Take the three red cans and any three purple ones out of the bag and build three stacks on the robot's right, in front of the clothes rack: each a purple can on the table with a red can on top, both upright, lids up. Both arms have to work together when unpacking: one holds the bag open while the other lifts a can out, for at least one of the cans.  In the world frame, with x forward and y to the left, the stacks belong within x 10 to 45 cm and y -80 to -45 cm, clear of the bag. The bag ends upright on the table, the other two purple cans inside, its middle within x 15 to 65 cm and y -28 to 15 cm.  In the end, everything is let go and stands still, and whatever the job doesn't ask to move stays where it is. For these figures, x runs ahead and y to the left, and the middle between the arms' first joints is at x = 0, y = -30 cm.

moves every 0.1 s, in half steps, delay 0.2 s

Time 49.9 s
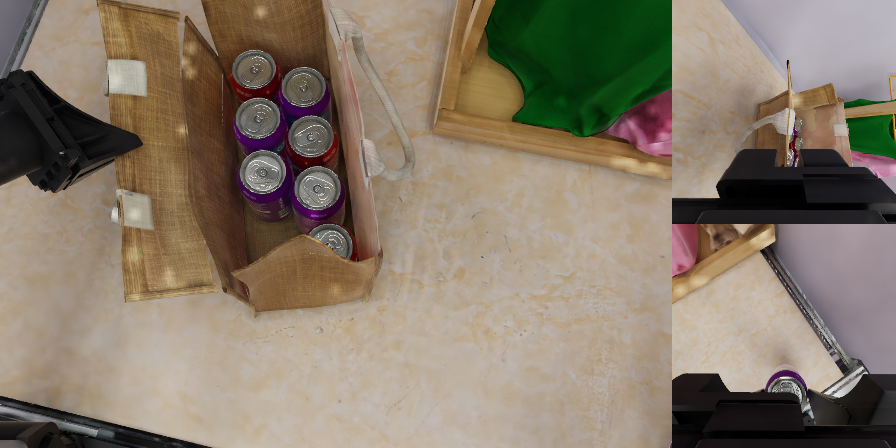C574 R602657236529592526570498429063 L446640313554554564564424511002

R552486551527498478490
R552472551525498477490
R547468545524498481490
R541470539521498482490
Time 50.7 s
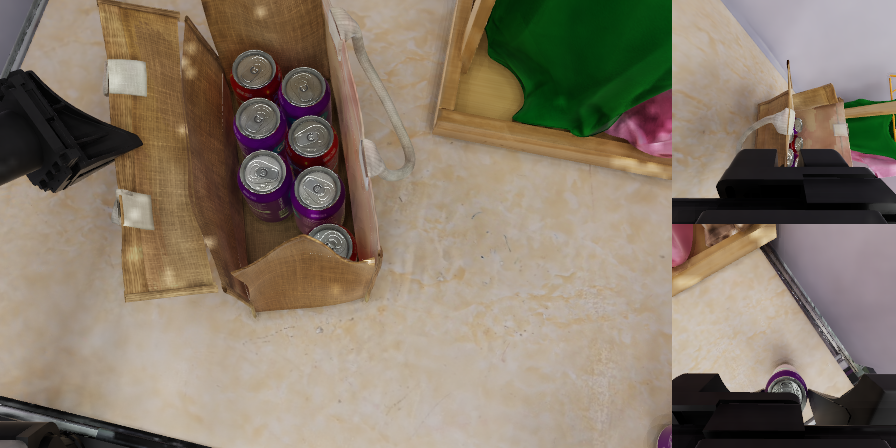C574 R604664238531590530571499430063 L446640313554554564564424511002

R523478525512500490490
R517480519509500493490
R512484513507500494490
R507486509
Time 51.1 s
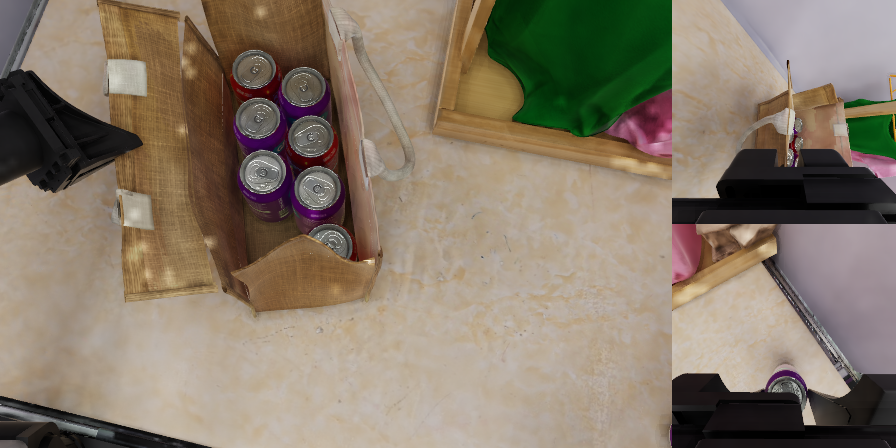C574 R606663240534588534571500430063 L446640313554554564564424511002

R504492506
R502496501
hold
hold
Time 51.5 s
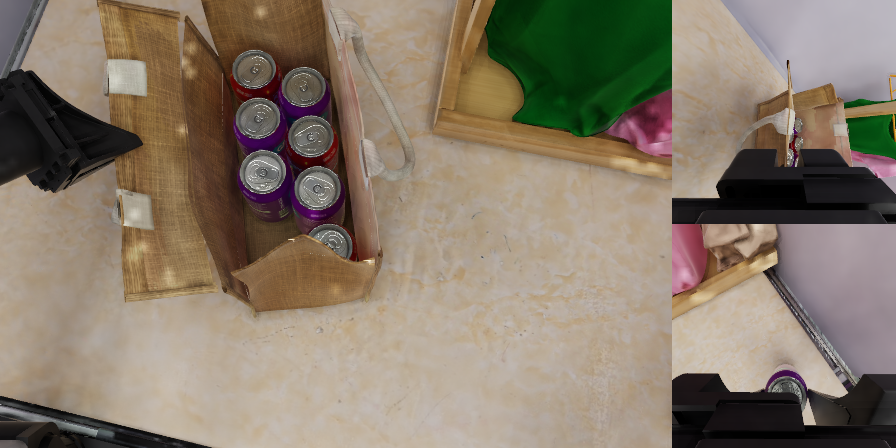C574 R608661242537586537571500430063 L446640313554554564564424511002

hold
R496510499
R496522499
R496526499
R495532496
R490534492
R487534489494500504490
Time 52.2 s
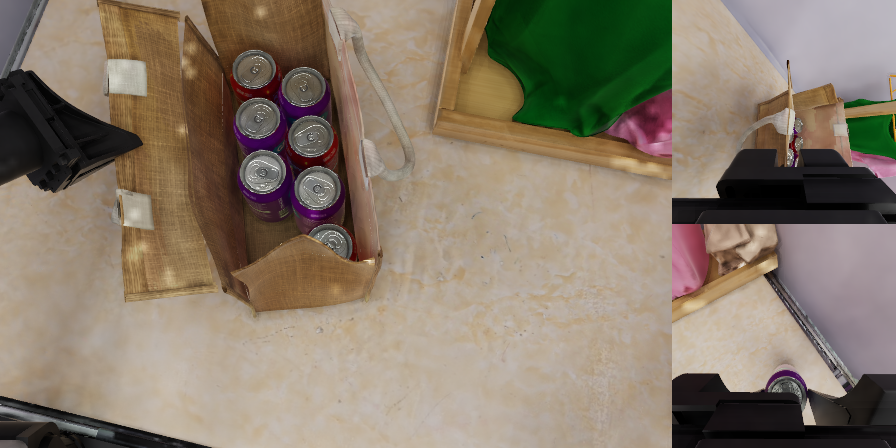C574 R609660243538584538571500430063 L446640313554554564564424511002

R487530489494500504514
R488526491494500504512
R489528490494500504512
R486530486493500506500
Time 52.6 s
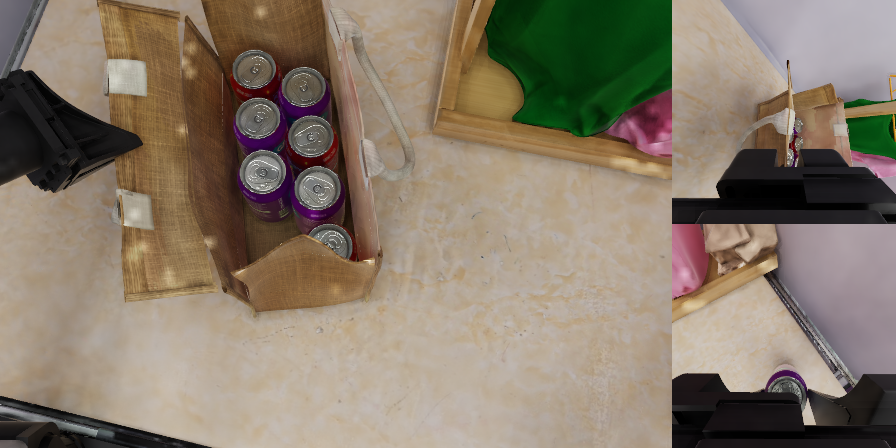C574 R609661243538584538571500430063 L446640313554554564564424511002

R483534483490500509500
R481532482488500509500
R486520486491500507500
R490496488490502509500
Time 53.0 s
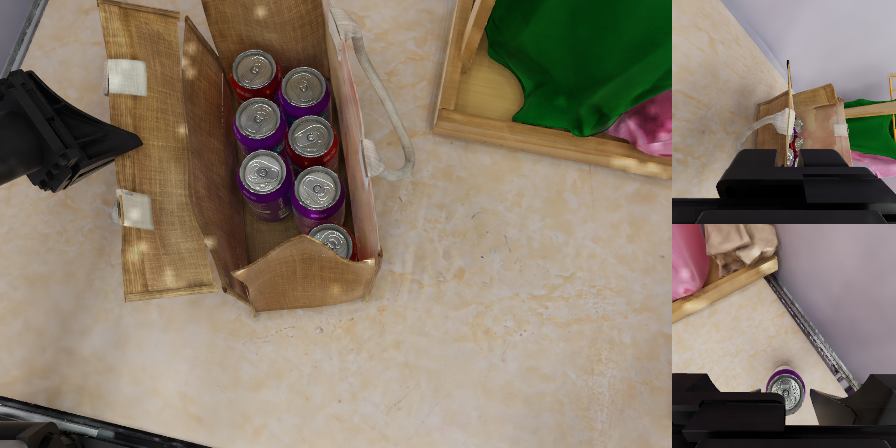C574 R609662243539583539571500430074 L446640313554554564564424511002

R491474490487500512500
R489430496480500518500
R492386505479498522500
R460378528485484518500
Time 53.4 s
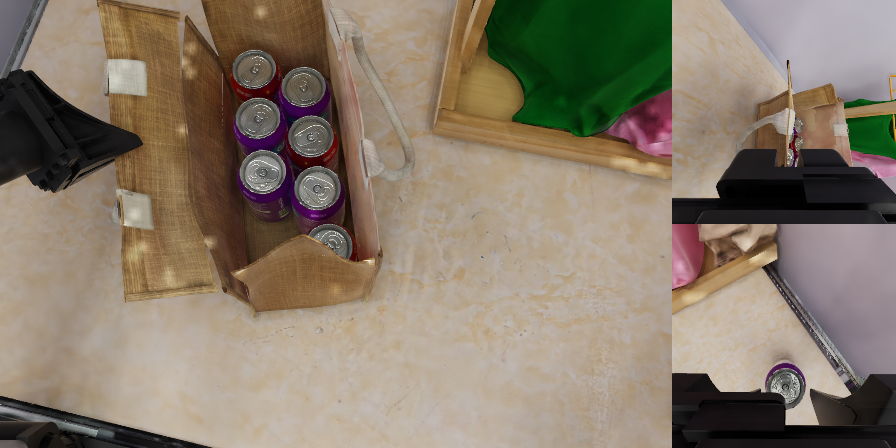C574 R608662242535587535571500430074 L446640313554554564564424511002

R422398538487474517500
R380434550488460515500
R368452558491458512500
R369454572499458508500
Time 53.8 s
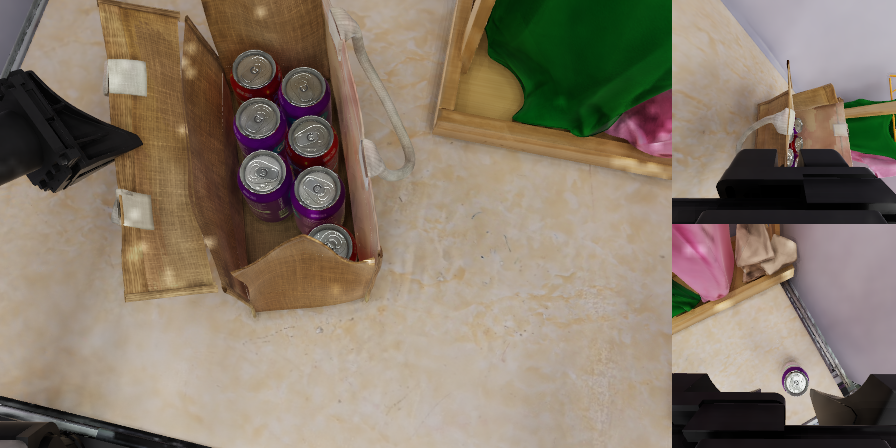C574 R603643251528588537580500439074 L446640313554554564564424511002

R377448581505460504500
R385442588509460499500
R390440592511460498500
R391442594511460498500
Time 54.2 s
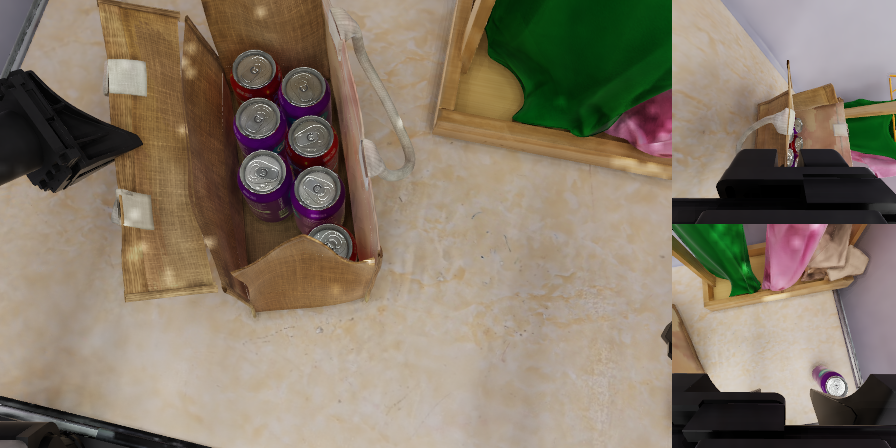C574 R583637262513589543593504464074 L446640313554554565564424511002

R391444594510460495500
R390444596510458495500
R388446595510456495500
R389448589511454493500
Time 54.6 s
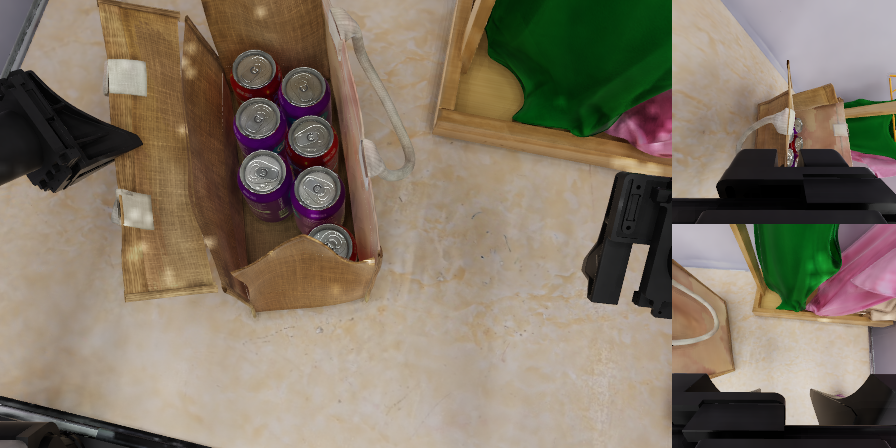C574 R560627280499585553600505495074 L446640313554554565564424511002

R384454583511450493500
R375464563508448495500
R366476547508446496500
R354492521505448498500
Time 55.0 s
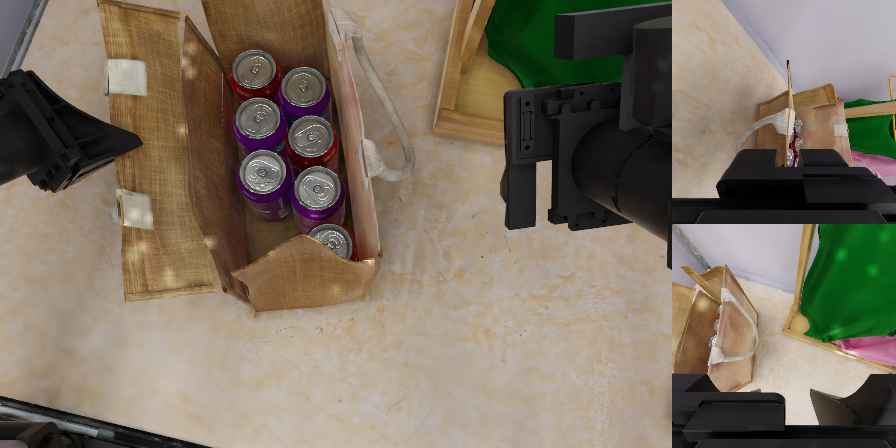C574 R540617297487579559598502520074 L446640313554554565564424511002

R345502505504448499500
R339508497508454503500
R338508500510460508500
R338506511517472513500
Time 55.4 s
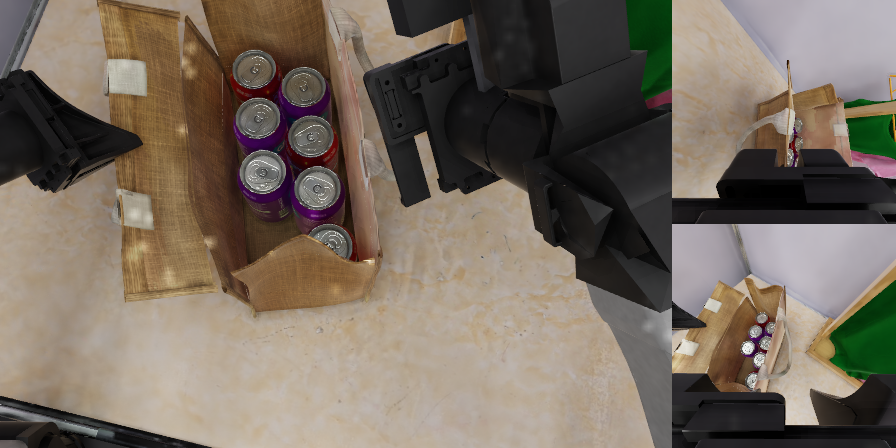C574 R519614302473576559591499542074 L446640313554554565564424511002

R332498528527480520500
R345510535525490520500
R358524540521498518500
R395572543505504504500
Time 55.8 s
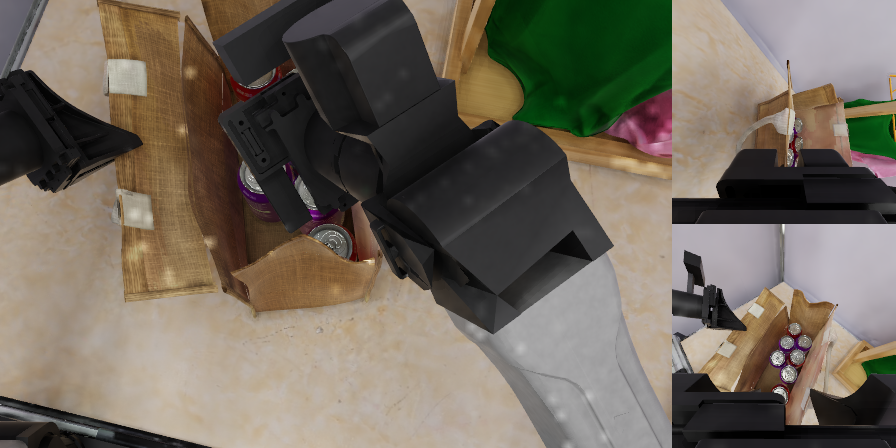C574 R490616299456570556579500561074 L446640313554554565564424511002

R426612539490508492500
R466644530477512481500
R491650520470514476500
R524614498472526479500
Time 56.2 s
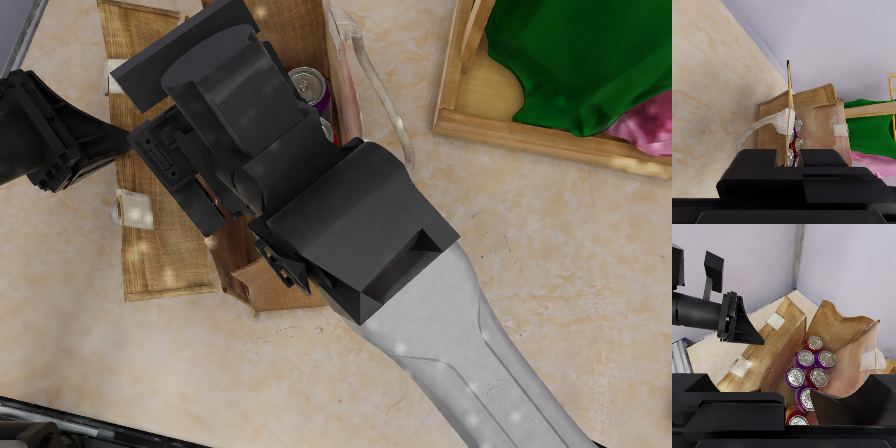C574 R474627302454569555576499565074 L446640313554554565564424511002

R549584482472538479500
R576552468475556480500
R592528459477568481500
R605512451479574482500
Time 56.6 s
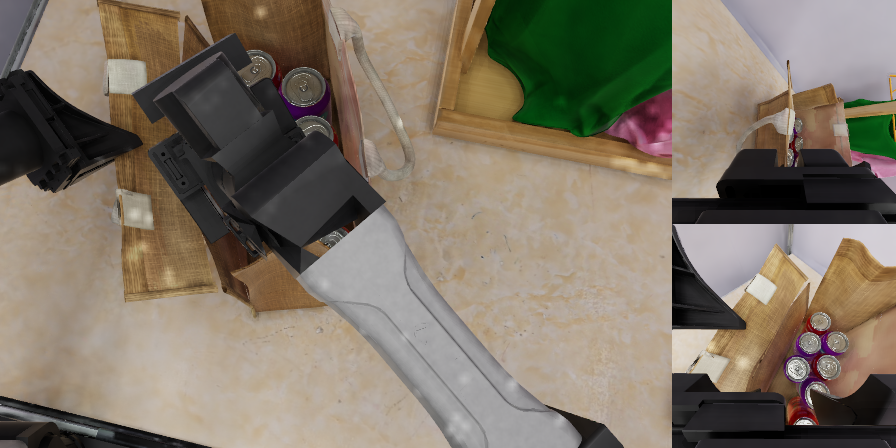C574 R475645302467581548582500557074 L446640313554554565564424511002

R610488449485578484500
R596484454491570488500
R582494462495562490500
R557508478496544492500
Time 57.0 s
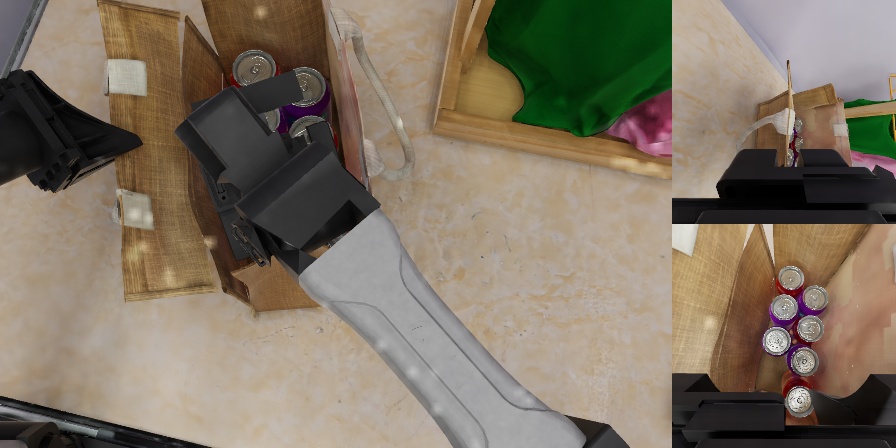C574 R487652295491590544595495530074 L446640313554554565564424511002

R538516488498530493500
R527508497501520496500
R522498499503514499500
R516486504504510499500
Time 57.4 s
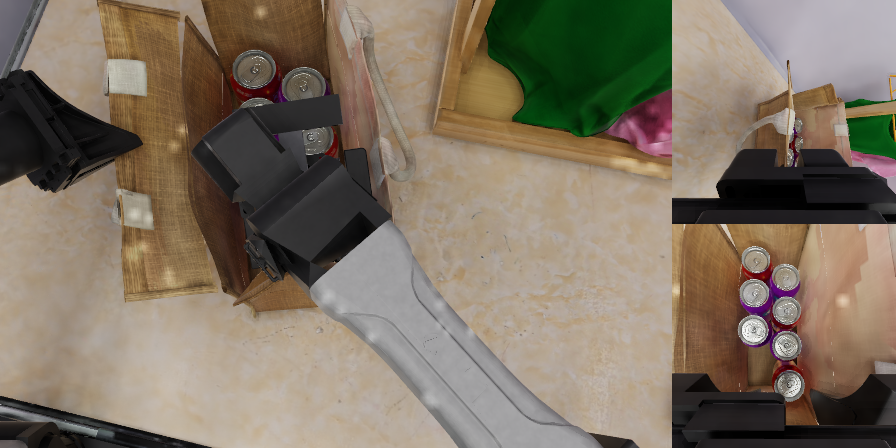C574 R494655291502591542599492513074 L446640313554554565564424511002

R515478505506508502500
R515478505506508502500
R513478505506508502500
R513478505506508502500
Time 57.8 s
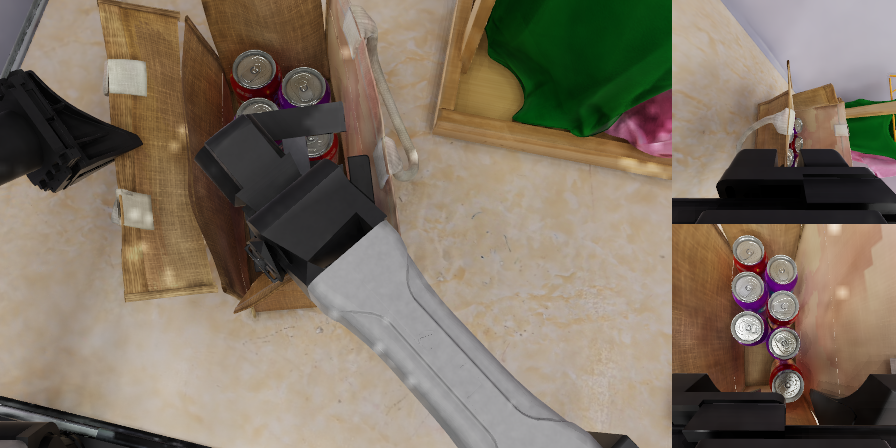C574 R494657290504591541599491511074 L446640313554554565564424511002

R513482505504506499500
R512488502
R508496501
R505500498
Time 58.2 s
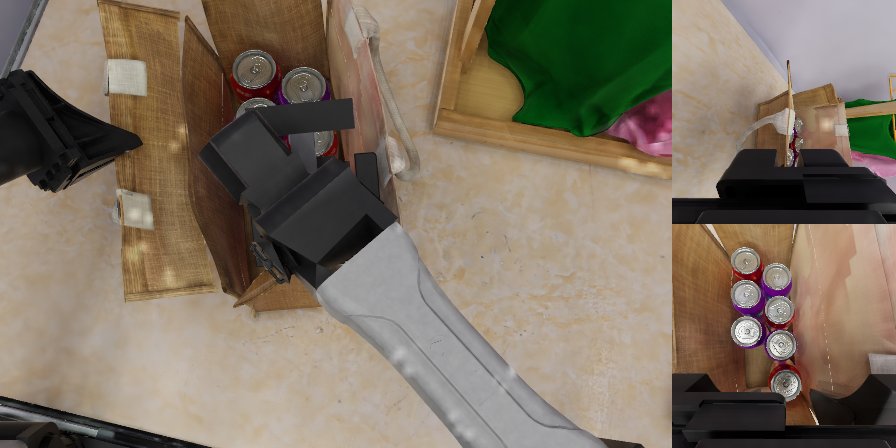C574 R495654291504590543599492508074 L446640313554554565564424511002

R505502498
R505502498
R503502497
R503502497
R503502497
hold
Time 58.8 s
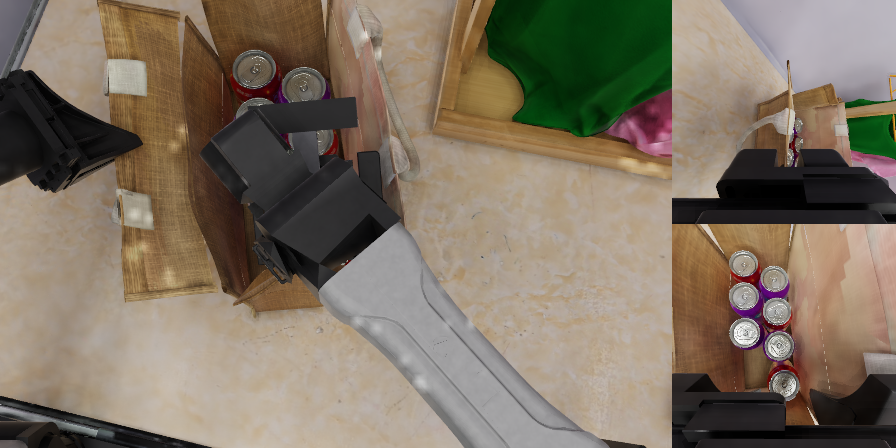C574 R496654291505590544599492507074 L446640313554554565564424511002

hold
R503516499
R504530499
R504544499
R501554504
R495562507
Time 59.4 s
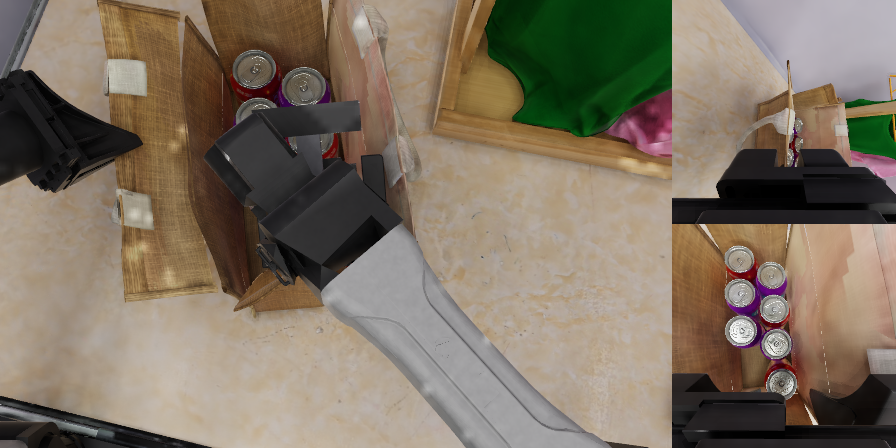C574 R497655290506590543599491506074 L446640313554554565564424511002

R493568508
R493566508
R493560508
R494552504
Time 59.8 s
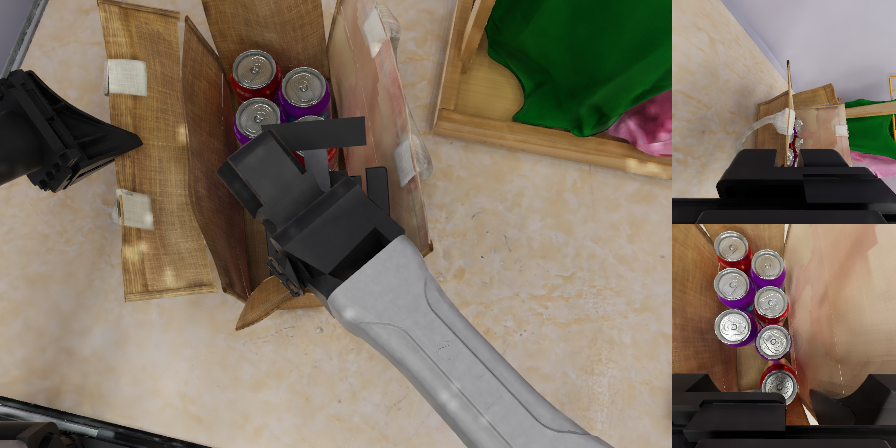C574 R498661290506590544599491506074 L446640313554554564564424511002

R497544501
R497530501494498498500
R495518502495498496500
R495518502495498496500
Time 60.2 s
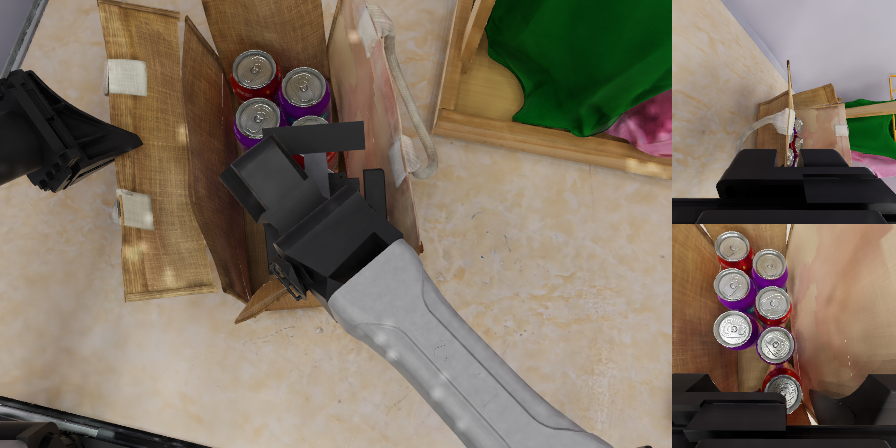C574 R497663291504589545600493506074 L446640313554554564564424511002

R495518502495498496500
R495522502493498495500
R496524501493496495500
R496524501495496496500
